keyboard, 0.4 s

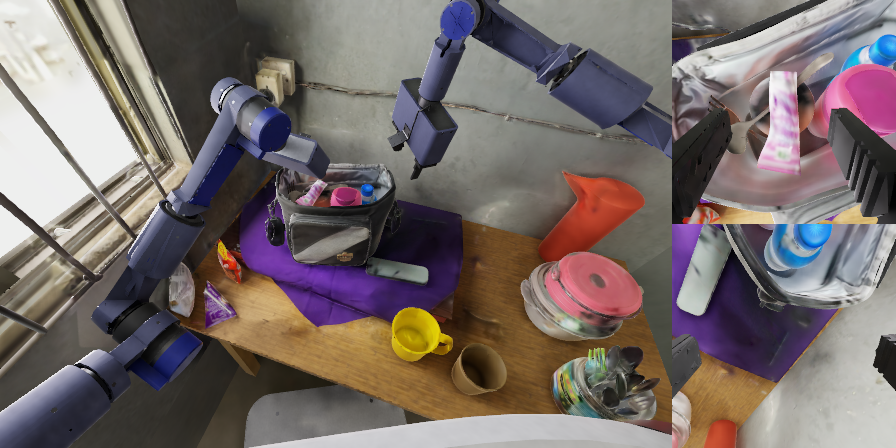R 161 399 535, -5 98 17, -30 -18 94, 81. L -65 418 523, 26 82 51, 89 0 -45, 45. Base. Head -8 50. Camera 769, 0 76 65, 100 -1 0

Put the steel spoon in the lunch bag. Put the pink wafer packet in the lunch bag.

L> a6 r20 s13
